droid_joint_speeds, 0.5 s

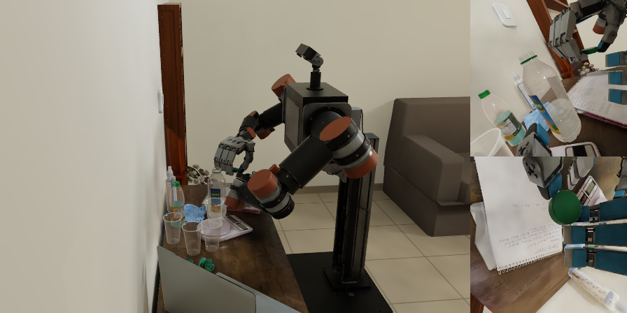R joints 139 -55 2 103 -86 -16 -48, 320 -133 155, 10 6 -99, -88 -46 -12, 17, tips -100 -67 135, -97 -107 133, -61 -107 117, -37 -125 115. L joints -142 -75 -10 78 -111 -54 -13, 342 51 132, 87 -49 -9, -50 -87 0, 123, tips -103 42 146, -145 187 137, -116 204 136, -83 215 136. Camera 523 1775 936, -10 -93 -34, -99 11 0

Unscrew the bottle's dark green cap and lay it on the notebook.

[-0.16, -0.13, -0.29, -0.53, -0.72, -0.48, 0.64, 0.88, 0.000, 0.000, 0.000, 0.000, 0.000, 0.000, 0.000, 0.000, 0.000, 0.000, 0.000, 0.000, 0.05, 0.03, -0.06, 0.07, 0.08, -0.03, -0.06, 0.12, 0.000, 0.000, 0.000, 0.000, 0.000, 0.000, 0.000, 0.000, 0.000, 0.000, 0.000, 0.000]
